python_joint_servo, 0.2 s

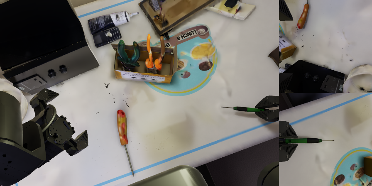R joints 62 -26 -49 -131 6 13 79, 169 -416 58, 20 37 -91, 89 -46 0, 13. L joints -98 47 -89 -134 -53 -72 -53, 333 95 195, 34 -26 -90, 92 27 27, 108. Camera 144 -16 970, 22 -9 -97, -37 -93 0
right.servo_j([1.077, -0.454, -0.862, -2.293, 0.110, 0.223, 1.384])
right.gripper.move(0.013)
left.servo_j([-1.715, 0.816, -1.553, -2.340, -0.918, -1.254, -0.917])
left.gripper.move(0.108)

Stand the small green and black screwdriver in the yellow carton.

right.servo_j([1.085, -0.441, -0.879, -2.317, 0.110, 0.207, 1.383])
right.gripper.move(0.000)
left.servo_j([-1.716, 0.816, -1.554, -2.340, -0.919, -1.253, -0.916])
left.gripper.move(0.107)
